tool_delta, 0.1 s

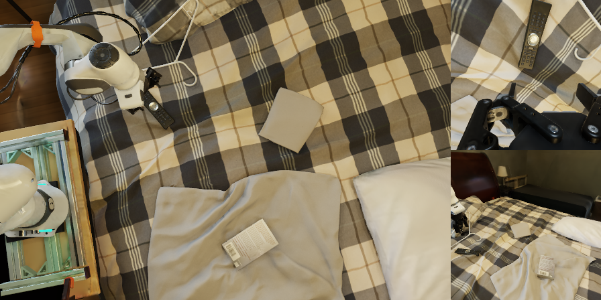R -241 1268 365, 14 99 -2, 59 -7 81, 88. Camera 1487, 0 99 15, 100 0 0

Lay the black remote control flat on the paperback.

R528497566506508517500
